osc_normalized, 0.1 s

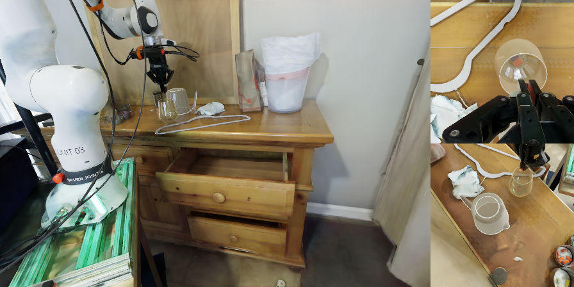R 268 413 161, 0 1 -100, -83 55 0, 8. Camera 202 -590 352, 24 86 -45, 94 -32 -9

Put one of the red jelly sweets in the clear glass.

[-0.001, -0.001, -0.069, 0.000, 0.000, 0.000, 0.82]
